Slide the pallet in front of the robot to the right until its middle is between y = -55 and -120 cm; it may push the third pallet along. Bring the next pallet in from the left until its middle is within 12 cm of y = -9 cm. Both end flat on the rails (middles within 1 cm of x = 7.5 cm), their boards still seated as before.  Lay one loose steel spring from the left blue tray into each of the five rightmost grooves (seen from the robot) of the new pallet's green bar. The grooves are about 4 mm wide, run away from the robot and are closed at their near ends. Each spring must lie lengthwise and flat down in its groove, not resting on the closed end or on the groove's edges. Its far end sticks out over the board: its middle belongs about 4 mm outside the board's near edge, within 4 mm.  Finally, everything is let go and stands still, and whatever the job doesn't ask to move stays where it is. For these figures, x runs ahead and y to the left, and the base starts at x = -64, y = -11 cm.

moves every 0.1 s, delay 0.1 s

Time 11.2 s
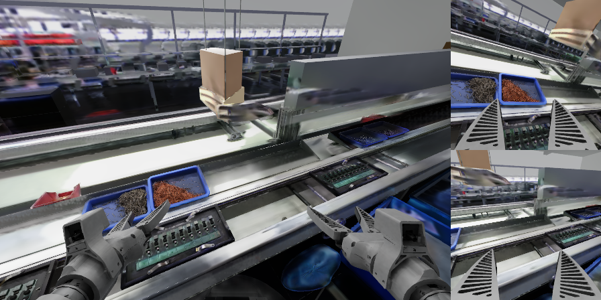C532 R576600334500536593600501499119e552558173 L448601335504537593594467510088e458559172 E500533

L468527490489496498460e481514507
L462534487486496498460
L458537487485495497460
L461533490487494497472e484537527
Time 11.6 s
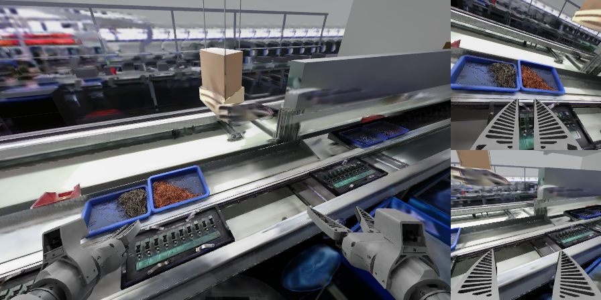C532 R576600334500536593600501499119e552558173 L433614329499553585592467522019e454565176 E500533

L466528492488495497490e478533527
L474522494491497498500
L482515499494499498500
L484514498495498499500
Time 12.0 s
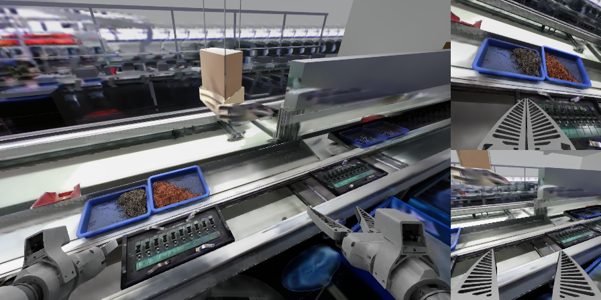C532 R576600334500536593600501499119e552558173 L420626325496566575589468533000e448576185 E500533

L483514497494498499500e480509512
L485512497495498499500e477503507
L484512496495499500500
L493506499
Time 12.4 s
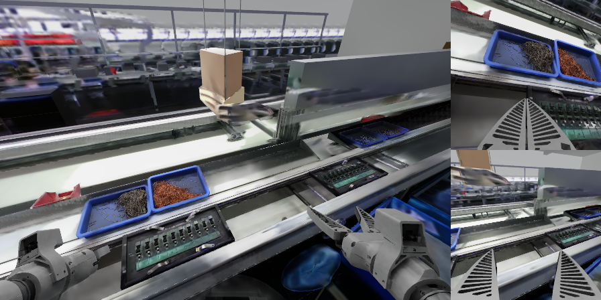C533 R574606334500536593600501499119e550564172 L412637322495572569588470538000e440586190 E500533

L497501502
hold
hold
hold
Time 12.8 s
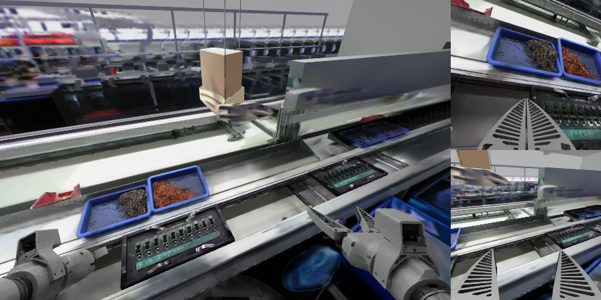C533 R574606334500536593600501499119e550564172 L410638322495573568587470538000e438586191 E500533

hold
L499506499
L499512498
L497525494e485473476
L495534492e483470475
L497532490499499501500
